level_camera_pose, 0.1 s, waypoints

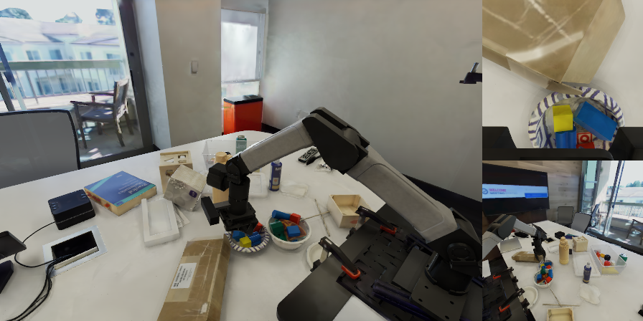R 36 533 567, -5 100 2, -41 -4 91, 38. Camera 621, 1 46 89, 100 -3 0
R509633392495600502459496591038

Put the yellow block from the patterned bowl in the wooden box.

R510635391496600502459497591038
